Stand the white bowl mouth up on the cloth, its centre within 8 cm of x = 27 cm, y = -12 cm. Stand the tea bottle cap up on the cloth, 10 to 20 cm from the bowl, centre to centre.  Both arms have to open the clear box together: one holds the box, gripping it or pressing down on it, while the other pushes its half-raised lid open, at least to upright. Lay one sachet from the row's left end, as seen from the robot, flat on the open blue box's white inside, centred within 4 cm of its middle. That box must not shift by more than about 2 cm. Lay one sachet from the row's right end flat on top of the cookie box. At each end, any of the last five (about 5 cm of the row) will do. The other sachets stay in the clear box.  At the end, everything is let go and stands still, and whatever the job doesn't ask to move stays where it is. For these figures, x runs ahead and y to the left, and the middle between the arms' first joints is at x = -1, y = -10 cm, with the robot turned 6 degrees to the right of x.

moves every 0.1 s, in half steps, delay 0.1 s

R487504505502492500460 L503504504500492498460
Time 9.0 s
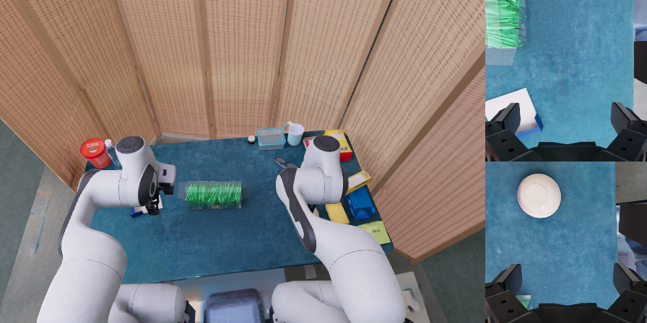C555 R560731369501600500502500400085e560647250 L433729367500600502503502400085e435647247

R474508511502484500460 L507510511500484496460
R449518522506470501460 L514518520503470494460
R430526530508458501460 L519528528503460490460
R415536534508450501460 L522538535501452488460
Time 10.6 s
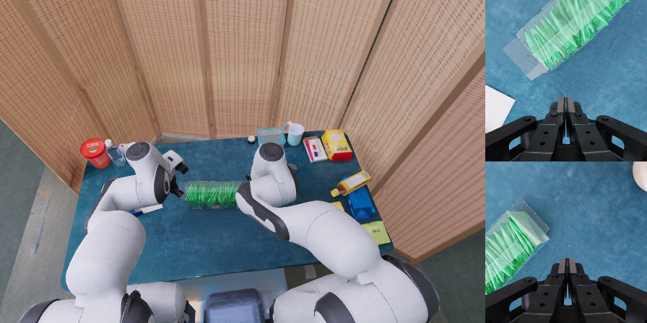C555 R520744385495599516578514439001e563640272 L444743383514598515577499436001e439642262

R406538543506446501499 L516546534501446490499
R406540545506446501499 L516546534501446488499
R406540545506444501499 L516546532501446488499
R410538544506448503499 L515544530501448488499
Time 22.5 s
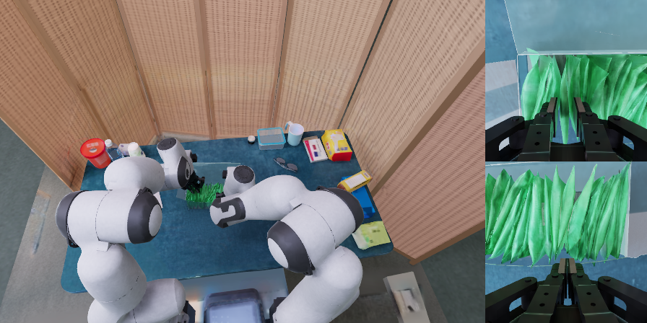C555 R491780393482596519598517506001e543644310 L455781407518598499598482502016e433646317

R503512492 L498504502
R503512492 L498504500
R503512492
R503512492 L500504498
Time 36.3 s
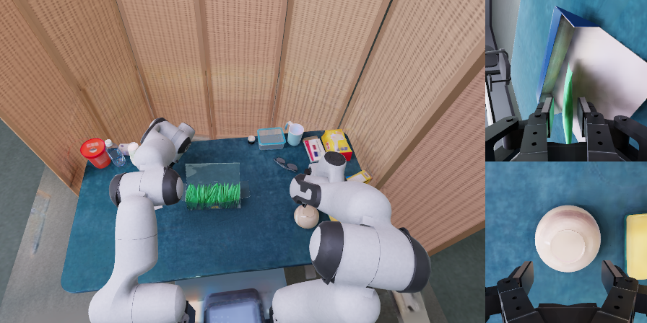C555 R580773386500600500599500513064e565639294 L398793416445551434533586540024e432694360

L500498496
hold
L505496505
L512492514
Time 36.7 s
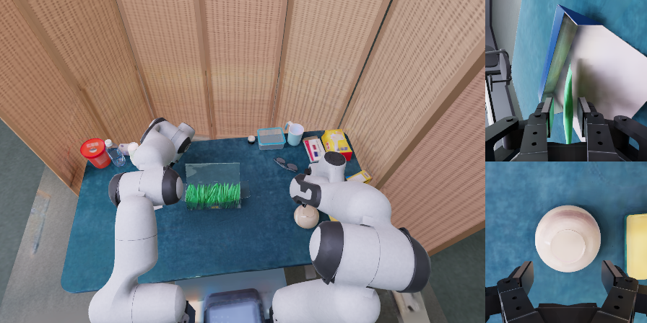C555 R580773386500600500599500513064e565639294 L398792415445551434533586540024e432693360

L525476527500500496500
L537460541503500494500
L546438536508502483500
L551422524513504473500
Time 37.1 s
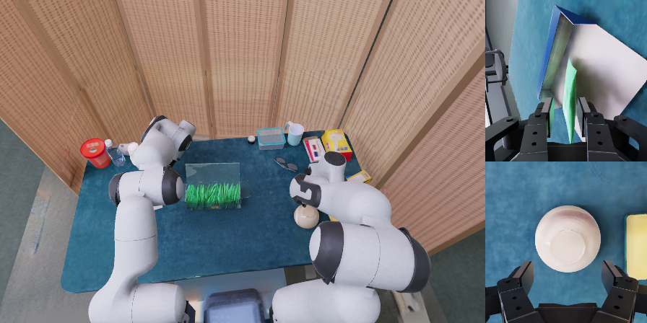C555 R580773387500600500599500513064e565639294 L402789419447556436537583542024e432690358

L551412510518506464500
L545410497521508458500
L540412483523508456500
L538416472523508456500
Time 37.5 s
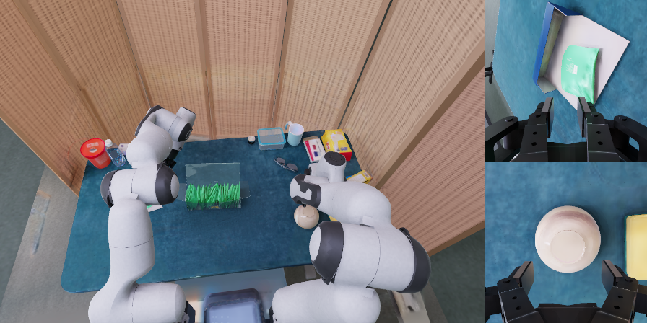C555 R580773387500600500599500513064e565639294 L411776423458572444553569549024e431677352

R500510502 L543424463523508456500
R500518502 L549428458521508456500
R502534502 L557438448521508458500
R502548504 L561446443521508458500
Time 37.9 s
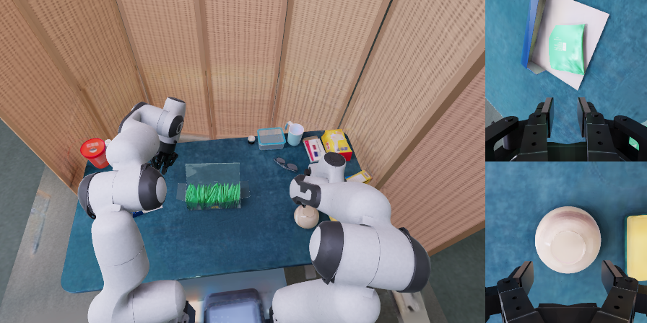C555 R580774387500600501599500513064e565640295 L419764419475586455569548554024e428661339

R502546504 L546464449518508470500
R501550506 L551476446517508472500
R501552508 L559486445518508468500
R501544508 L554492454516506472500
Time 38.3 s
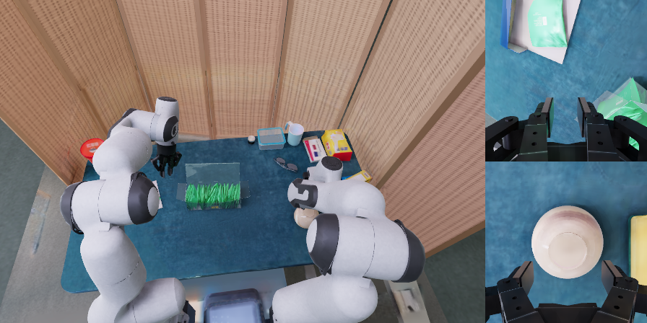C555 R580780387501600501599499512064e564640300 L428759412490593464577530556024e428651326

R503546506 L556494450516506472500
R503544506 L556496454516508472500
R505542507 L556496456515508474500
R503532506 L536496470512506481500
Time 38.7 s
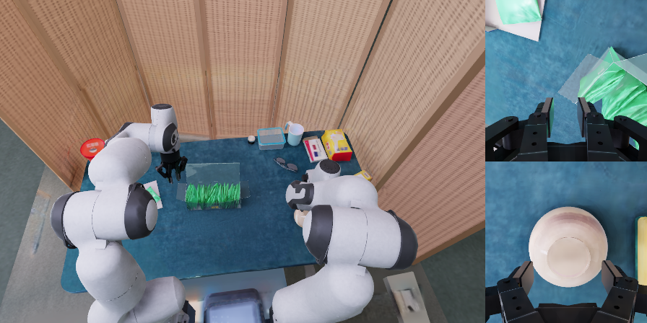C555 R580785387501600501599499511064e563641305 L437759405503596471582514556024e431646316

R503528506 L529496475512504485500
R501524506 L526496481510504485500
R501522508 L528498485510504485500
R501520508 L526498489508504487500
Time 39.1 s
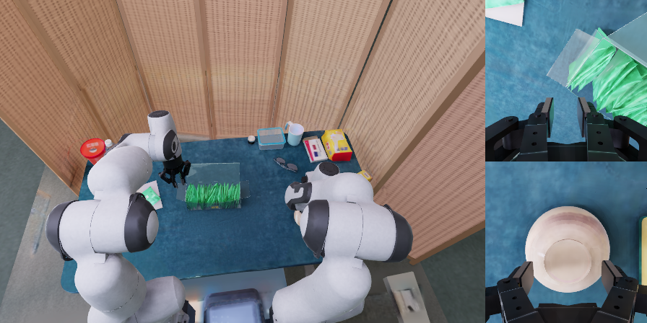C555 R580788387501600500599499511064e562642308 L442759401509597476583506556024e433643309

R501520508 L523498493507504489500
R501518508 L521498494507504489500
R501518508 L519498496507504489500
R501516508 L518496498507504491500
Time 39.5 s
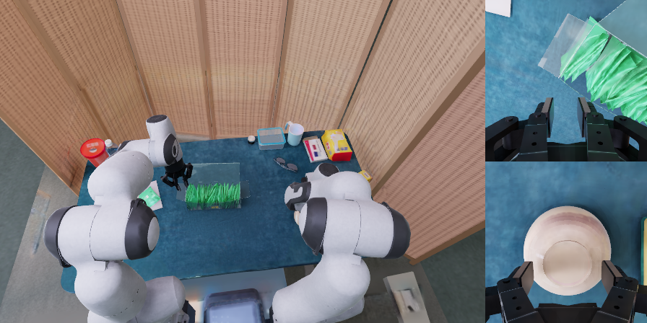C555 R580789386501600500599499511064e562643310 L445759398514597478583500555024e434642306

R501516508 L518496498505504491500
R501514508 L514494502505504493500
R501512508 L509494505505504495500
R501510508 L507496509502504496500
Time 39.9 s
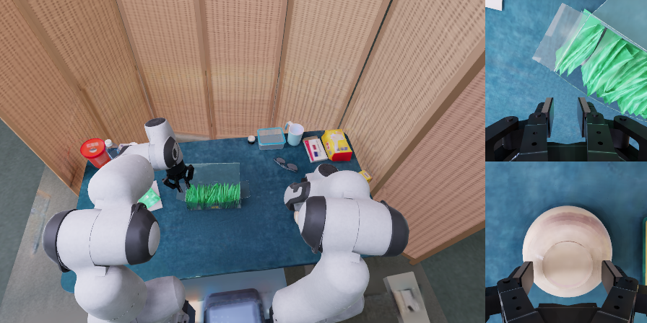C555 R580790386501600500599499511064e562643311 L447759397516597480584497555024e435641304

R501510508 L505496511
R501508508 L507496513
R503506508 L505496513
R503504506 L505496513
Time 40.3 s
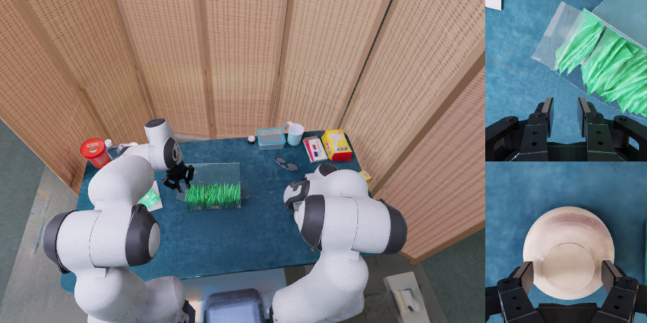C555 R580791387500600500599500513064e562643312 L447759396516597480584497554024e435641303

R502500504 L503496512
L503496512
L503498510
L503500506
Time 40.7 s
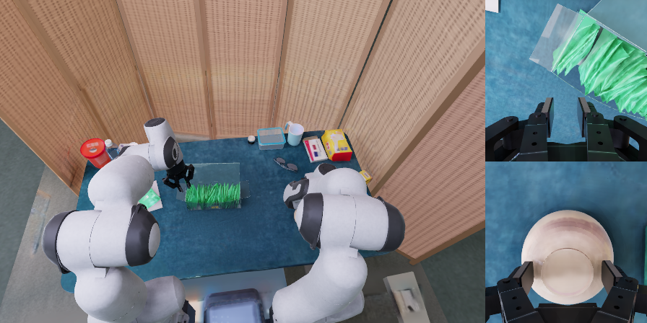C555 R580792388500600500599500513064e561644313 L447758398517597481584496553024e435641303

L502504502
L502504500
L500504500
hold
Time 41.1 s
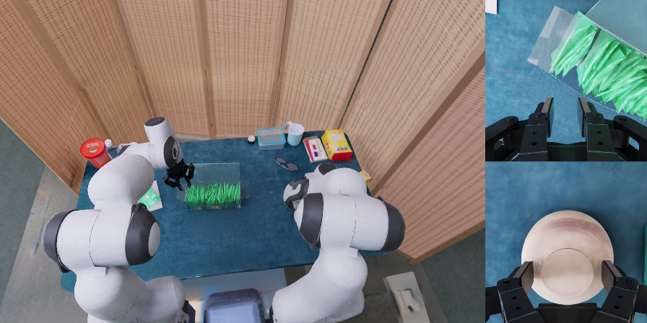C555 R580792388500600500599500513064e561644313 L447758398517597481584495553024e435641304

hold
hold
L500498496
L500498496
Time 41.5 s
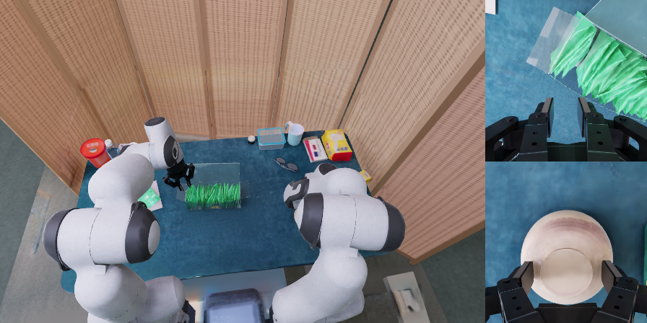C555 R580792388500600500599500513064e561644313 L447759398518597481584495553024e434642304

L500498496
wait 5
R500500496
R500502496
hold
hold
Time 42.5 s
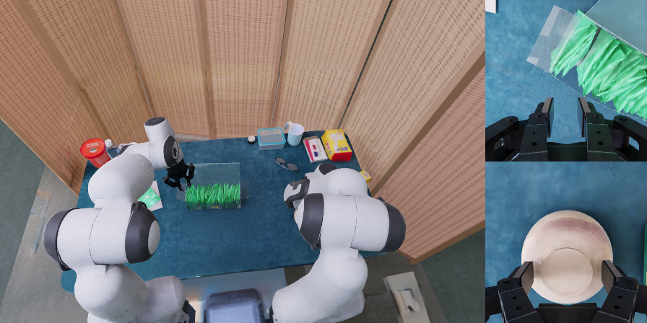C555 R580791388500600500599500513064e562644313 L448759398518596480584496553024e434642304

hold
hold
hold
R500500500500500500460 L507494495502500496512
R500500500500500500460 L513492490505502491512
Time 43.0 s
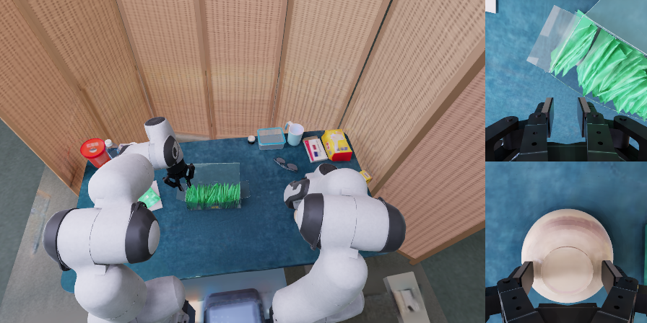C555 R580792387500600500599500513061e562643313 L448758398518596480584495553027e435641304

R500500500500500500460 L529486479510504483509
R500500500500500500460 L538484468515504476500
R500508496498500500460 L541482459517504474500
R500508498498500500460 L541482457521504472500
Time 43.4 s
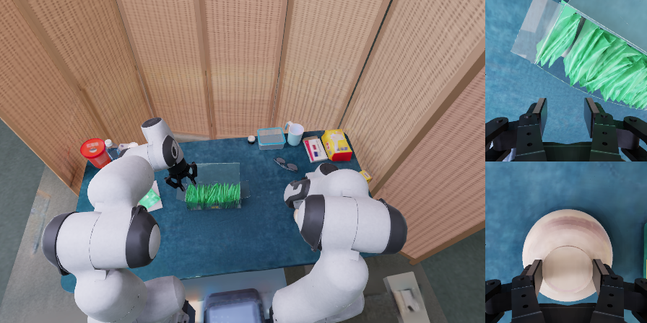C555 R580791388500600501599500513046e562643312 L453756397527595483584485552036e436641301

R500494500498500500460 L540484456523504473500
R500478500 L539484458523504475500
R494456497496500514490 L541486457523504475500
R486432496495502528490 L543486459525504475500
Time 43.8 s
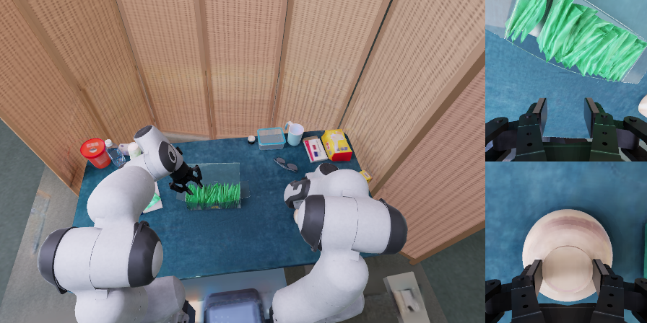C555 R580790387499600499599501513046e562643311 L461752391542590489582468548036e438639292

R482422502497502542490 L545486457525502473500
R479422508500500550490 L546486455525502475500
R475430507502500553490 L548484453523502475500
R471438505500500552490 L552484452523502475500
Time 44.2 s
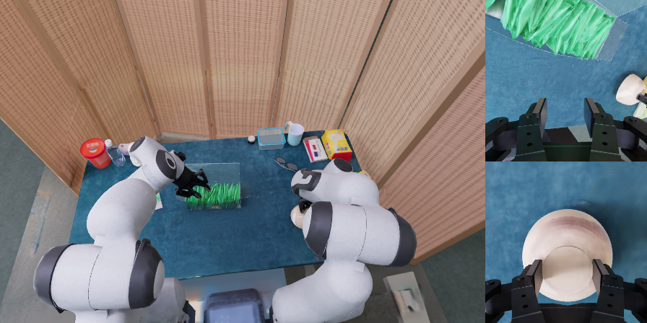C555 R576782384477597494597524511046e564641305 L471748385557582497575449542036e441639282

R462442501500500552490 L556482450523502475500
R453442502499500554490 L559482449521502472500
R440438499499500554490 L554484450521502472500
R432434496499500554490 L552484452521502472500
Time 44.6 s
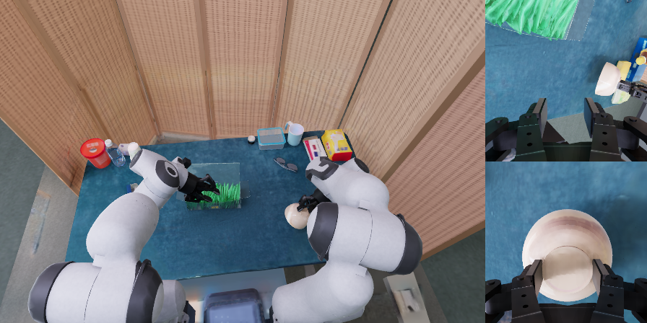C555 R569775381452587491587549509046e566641304 L482744379569573503567435535036e441640274

R424434495500500550490 L541488459519502474500
R422432493500500546490 L535492464517502474500
R432440496501500538490 L524496471515502478500
R432438494503502541490 L521498472515502478500
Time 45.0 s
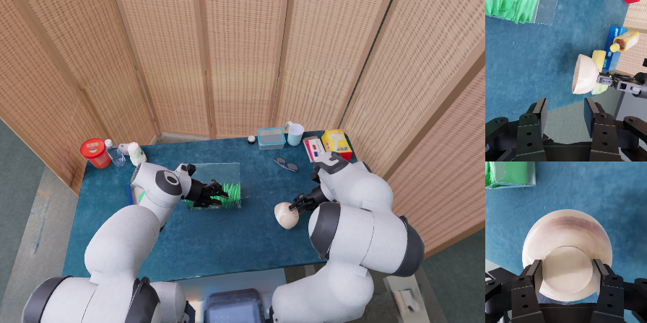C555 R557768378433573489573568507046e566641303 L489741375578562507559424527036e441640268

R427438491503502545490 L523498475515502476500
R444448495504502537490 L517500480510500481500
R449454492501502538490 L517502480513502479500
R449456492501504544490 L518502482515502476500
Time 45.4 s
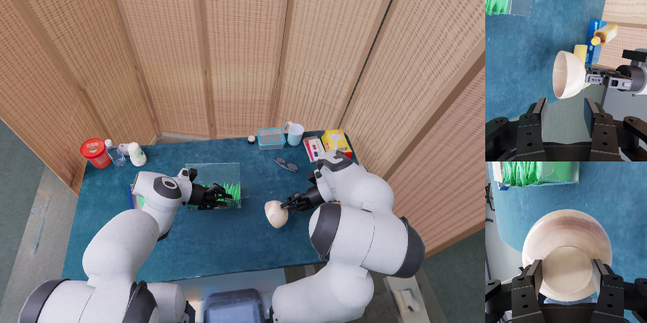C555 R547762376421560488559580506046e566641304 L493740373584553509551416522036e440640267

R449460492498504550490 L520502482516502472500
R453468492498504554490 L520508482516502470500
R462478497498502554490 L522512485516504470500
R468484502498502554490 L524516487516504470500
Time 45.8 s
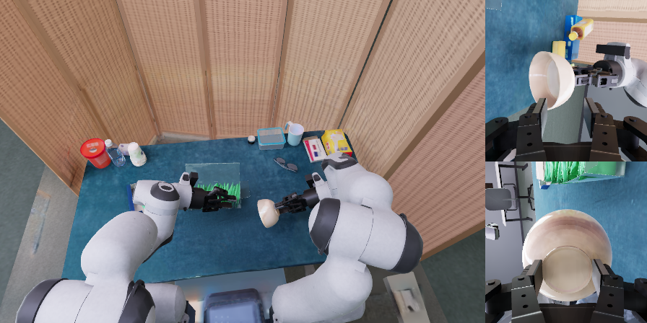C555 R539756372408537487537593503046e567643308 L498737371591539512538408513036e438640269

R469488506498502554490 L531518492516504470500
R467490510496502554490 L539520495516502470500
R462494514497502542490 L541524497511502477500
R462496514498502530490 L536528500506500485500
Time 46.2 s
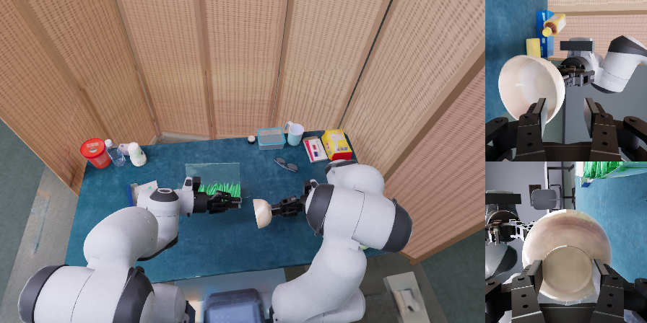C555 R533754370402512487512599500046e567646319 L504737369596524512524403504036e438639275

R464496514502500520490 L530528502501500492500
R470490515502500514490 L524524505
R476488515505500511490 L521520507
R478488513503502508490 L519520508500498498500
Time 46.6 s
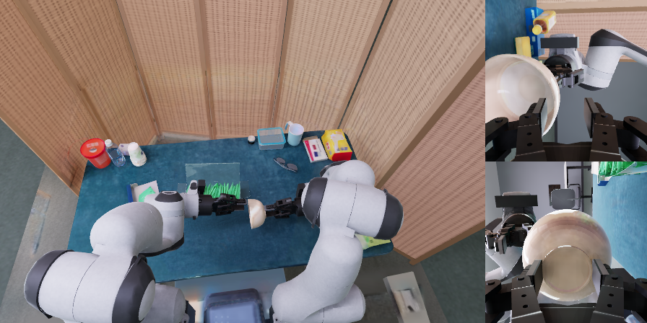C555 R527755370401505487505600498046e566649324 L508738369597520512520402503036e437639280

R480490512503502508490 L517520506
R479490510503502508490 L517522506
R477492507503502508490 L517524506
R481494506503502508490 L513524506
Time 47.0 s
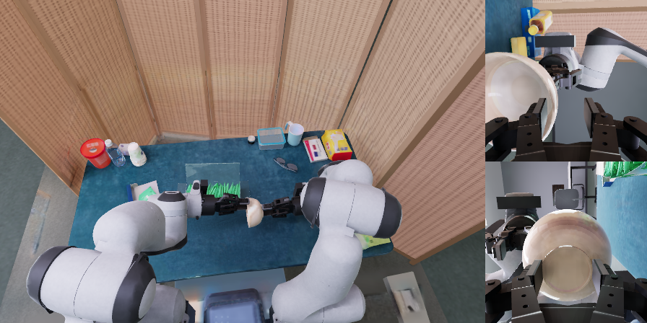C555 R525754371401503487503600499046e566649325 L510738369598518512518402502036e438639281

R485494504503502506490 L509524505
R489494505501502506490 L503524504
R493494507 L501524506
R493494507 L501524506
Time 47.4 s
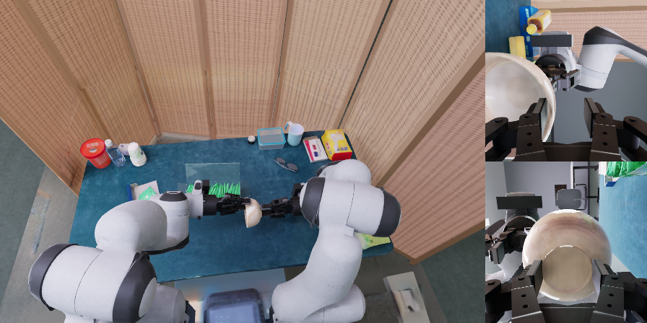C555 R524754370401502487502600499046e566650325 L511738369598518512518402502036e438639282

R493494507 L501524506
R495496505 L501524506
R498498504 L500518504
L500510504
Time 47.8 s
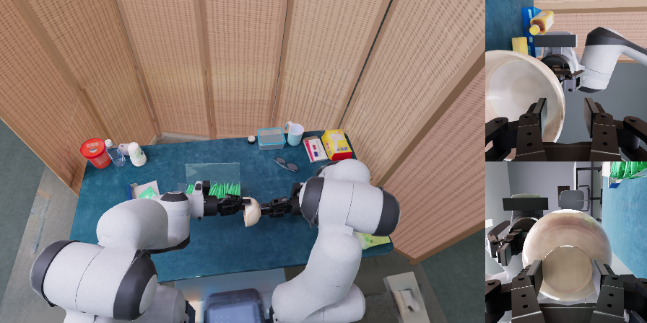C555 R523753371401500488500600499046e565650326 L511741370597519512519402503036e438639283

R503498504 L500502504
R504498502
R504500502 L498496500
R502500502 L498496500
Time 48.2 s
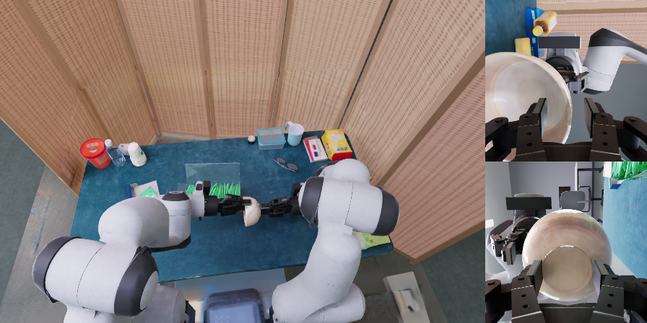C555 R523753371401499488500600499046e565650326 L512741370597520512519402503036e438639285

L496498498
L496498498
L498498498
L498498498
L498498496
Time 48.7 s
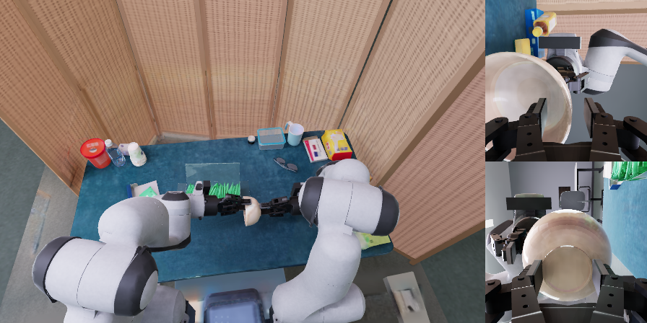C555 R523753372401500488500600500046e565650326 L512741371597520513519402503036e438639285

L498498496
L498498496502502500464
L498498496502502500464
L498498496500502500468
L498498496500502500478
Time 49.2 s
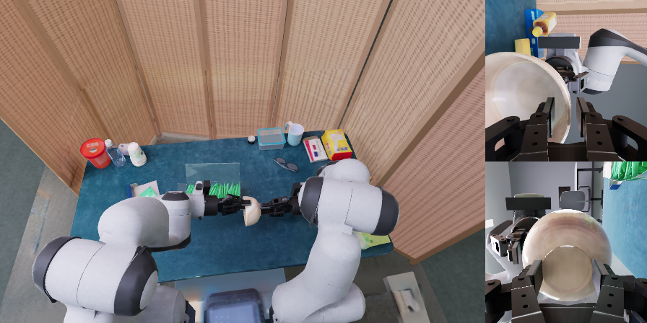C555 R523753372401500488500600500046e565650326 L512741371597519513519402503012e438639285

L498498496500502500488
L498500496500502500495
L498500496500502500495
L498500496500502500495
L498500496
hold
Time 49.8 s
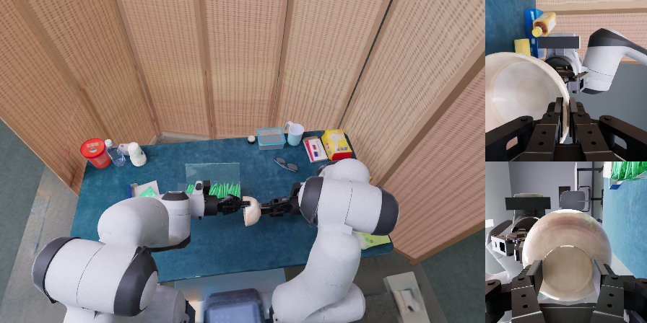C555 R523753372401500488500600500046e565650326 L511741371597520512519402502005e438639285

hold
hold
hold
hold
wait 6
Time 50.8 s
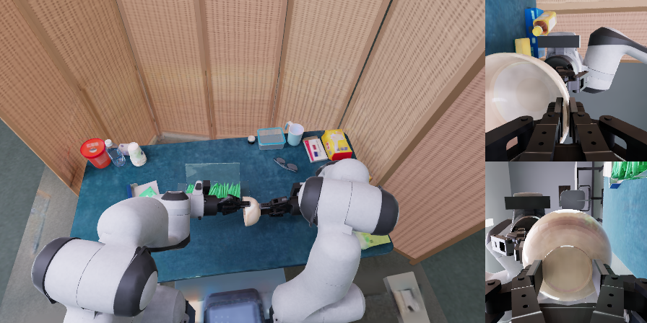C555 R523753371401500488500600499046e565650326 L511741370597520512520402502005e438639284

R502500502500500500539
R502500502500500500539
R502500502500500500539
R500500500500500500531 L502498504
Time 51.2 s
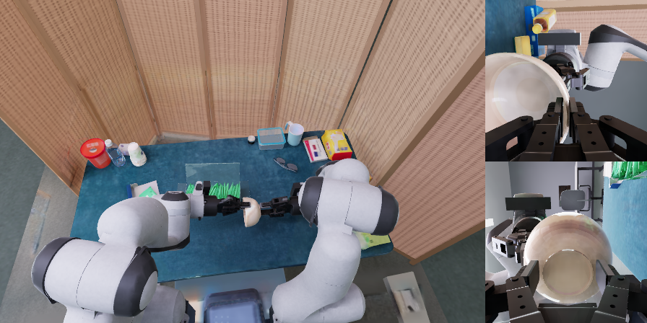C555 R523753371401500488500600500058e565650326 L511741369597520511520402502005e438639284

R498500498500500500522 L501496512
R496502498500498500513 L500494514
R496502498 L500494514
R496502498 L500494514
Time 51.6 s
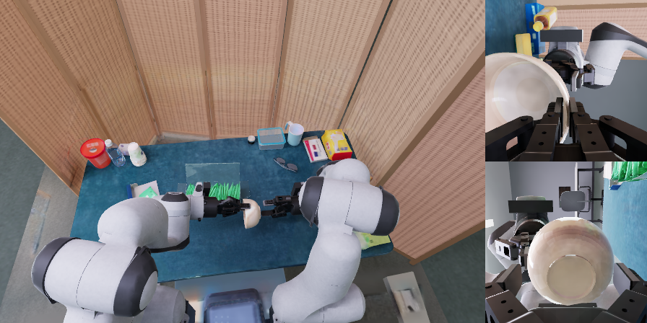C555 R524753372401499488500600500085e565650326 L511742368597520510520402503005e438639284

R496502498 L501494512
R496502498 L501496510
L501498508
L500502504
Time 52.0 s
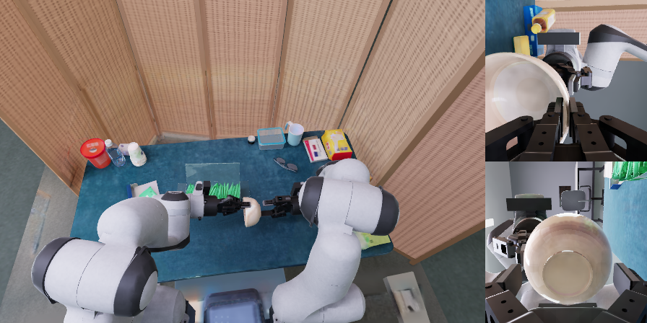C555 R523753372401499488499600500085e565650326 L512741370598519511519402502005e438639284

hold
hold
R524502503
R546502506500500498500 L500504500
R575500515497510488500 L500504500
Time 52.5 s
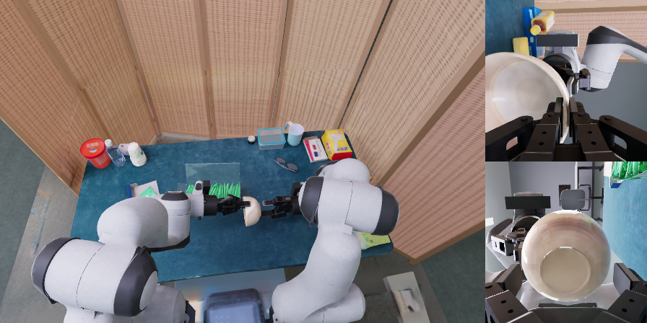C555 R524753371401500487500600500085e566650326 L511740370598519512519402502005e438639284

R596498524493520477500 L500504500
R578496521493520477500
R566492520491524471500 L502510500499500508495
R550488520490526465500 L502514500498500516495
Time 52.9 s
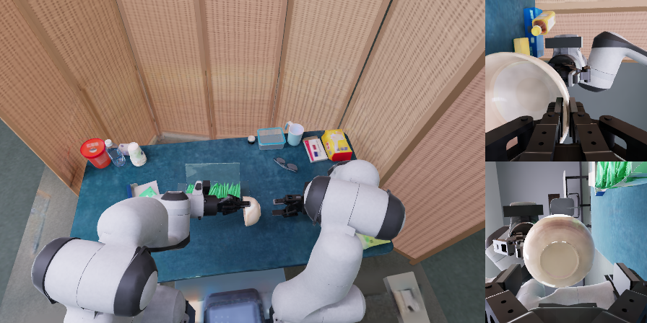C555 R537755375401509494509600496085e568648322 L511741370597520512520402502005e438639284

R546488518489530458500 L504524500496500530495
R545484513489534456500 L506526499495502540495
R547480512489536456500 L506524497494504548495
R547478510489538456500 L507522495494504552495
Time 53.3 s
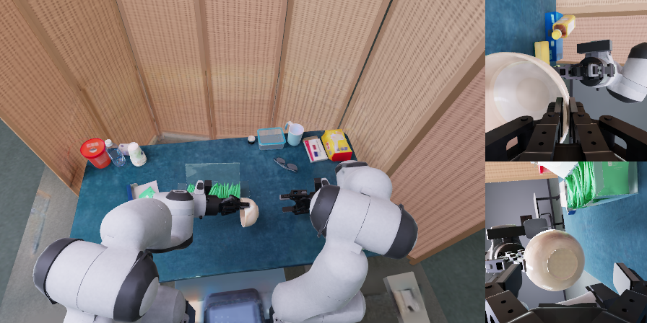C555 R544756379404527504527596489085e569644312 L511746371593533513533406505005e439639283

R549480512489538458500 L507520495494504554495
R553480512489538458500 L505520495494504554495
R557482515489536458500 L503520494494502554495
R558484519489536458500 L500520496496502554495
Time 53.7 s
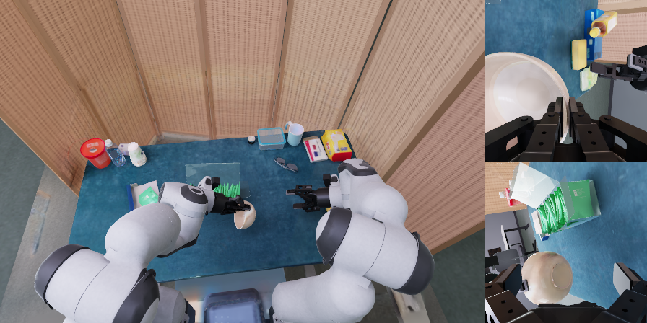C555 R553754383414548517545587478085e568640296 L511751371581557510557418508005e441639278

R564484522489538458500 L500518496496502554495
R570486525489538458500 L500516496496502554495
R578488525489538458500 L500514498496500554495
R581488528489538458500 L500512500496500554495
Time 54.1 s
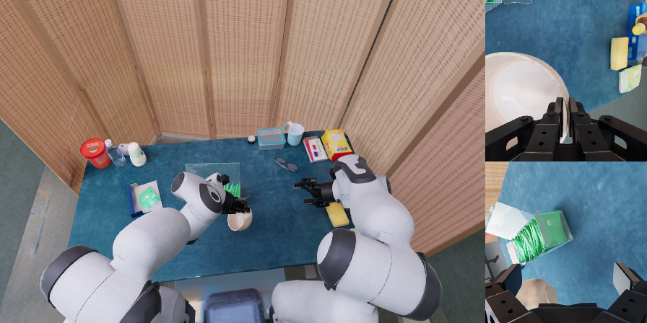C555 R564753389433569527559572464085e567639285 L511755370560580506579440510005e443640275

R587488531489538456500 L496516500496500554495
R589488533489538456500 L492520501496500552495
R592488537489538458500 L490530499496498552495
R596488540491538459500 L490538497496498552495
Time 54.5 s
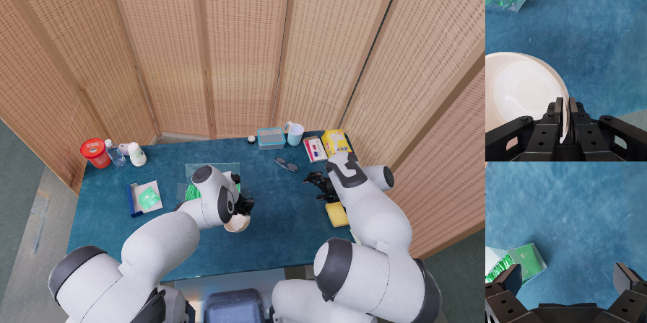C555 R575752394452582531566557452085e565639282 L510757369539592504591461511005e445640275

R571490529493530471500 L494532497498500536495
R573494531493530471500 L495544491496500536495
R583498534492532467500 L492556485493500539495
R569500528493526473500 L491548489494500534495
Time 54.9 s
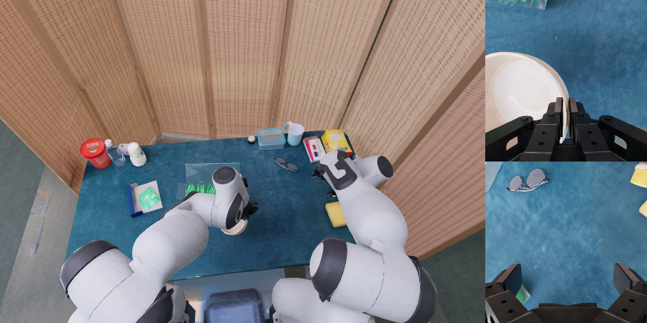C555 R587751398474591532568541439085e563639283 L508764366515599503598485512005e449640278

R572500535493526473500 L496558481492500531495
R580502538494528469500 L493566475492500531495
R571500533495526473500 L492558479493500525495
R576500537495528471500 L495566475493502523495
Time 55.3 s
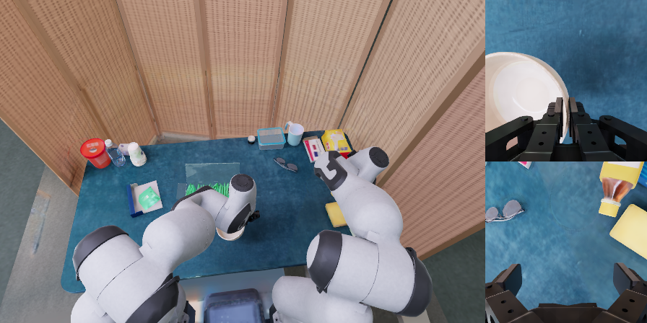C555 R597751402491595529567528431085e562639288 L507773362499600502599501513005e450641286

R584500540496532467500 L495572475493502523495
R570498535497526473500 L498558482494500517495
R572500539499526474500 L504558482492500515495
R570500539499526476500 L504556486492500513495
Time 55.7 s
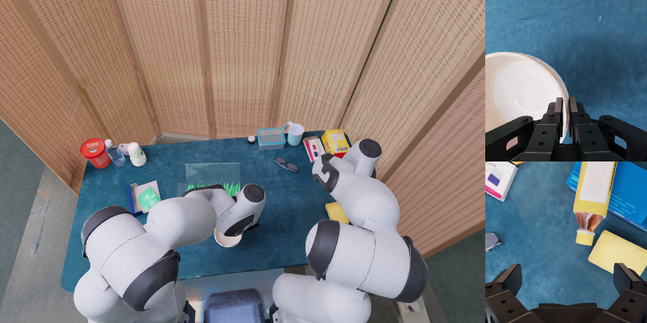C555 R606751406506597525563516424085e563639293 L505780359489599501599511512005e449641296

R570498537499526476500 L501554488492500513495
R551498530502520484500 L501540492493500509495
R543496529502518486500 L500538496493500507495
R539496525504516486500 L500532498497500506495
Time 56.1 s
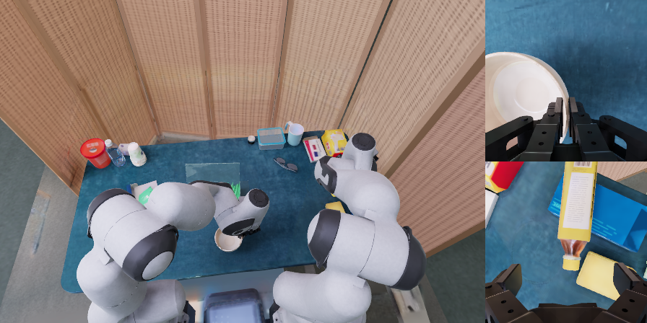C555 R615752409520596521556506418085e565640299 L505787357485599498598515513005e446644308

R538494523502514486500 L500530500499502506495
R534494520503514488500 L500528500499502506495
R530494518503512490500 L500526500
R528494516501512492500 L502524502
